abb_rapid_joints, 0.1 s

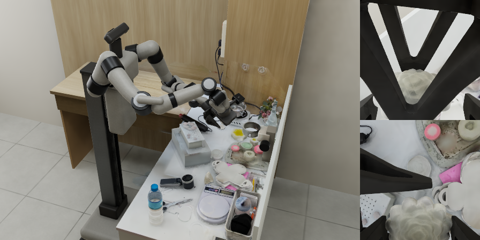R joints -59 21 -33 -82 7 70 -78, 551 -33 338, -2 56 -83, 85 -43 -31, 48. L joints -15 23 -35 -127 6 47 2, 545 -25 316, 84 -46 -30, -54 -76 -36, 64. Camera 863 -1439 1310, -29 77 -56, 93 36 0
T_ROB_R: MoveAbsJ [-58.6,21.3,-33.5,-81.5,7.2,69.7,-78.0], vmax, fine, tool0;
T_ROB_R: g_MoveTo 48.1;
T_ROB_L: MoveAbsJ [-14.7,22.8,-34.5,-127.3,6.0,46.5,2.2], vmax, fine, tool0;
T_ROB_L: g_MoveTo 64.3;

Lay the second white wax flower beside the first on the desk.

T_ROB_R: MoveAbsJ [-58.2,22.3,-33.6,-82.6,7.7,70.2,-77.9], vmax, fine, tool0;
T_ROB_R: g_MoveTo 42.0;
T_ROB_L: MoveAbsJ [-14.8,22.0,-34.3,-127.0,5.8,46.3,2.1], vmax, fine, tool0;
T_ROB_L: g_MoveTo 29.8;
